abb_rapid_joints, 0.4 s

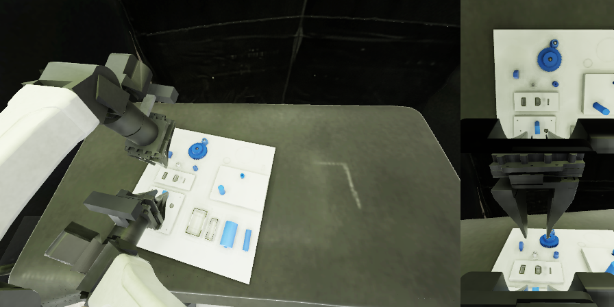R joints 66 139 109 -22 71 51, 354 183 66, 95 -19 -26, -20 -98 -2, 29. L joints -11 120 117 -72 1 4, 411 172 135, 24 -7 -97, -26 -96 0, 30. Camera 189 -28 543, 51 5 -86, 1 -100 -5
T_ROB_R: MoveAbsJ [66.3,138.7,108.8,-21.7,70.7,51.2], vmax, fine, tool0;
T_ROB_R: g_MoveTo 28.7;
T_ROB_L: MoveAbsJ [-10.8,119.8,116.7,-72.3,1.3,4.3], vmax, fine, tool0;
T_ROB_L: g_MoveTo 30.5;

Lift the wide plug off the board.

T_ROB_R: MoveAbsJ [66.8,140.7,110.5,-23.4,71.3,52.5], vmax, fine, tool0;
T_ROB_R: g_MoveTo 29.8;
T_ROB_L: MoveAbsJ [-11.1,120.7,117.3,-73.1,0.7,4.2], vmax, fine, tool0;
T_ROB_L: g_MoveTo 30.0;
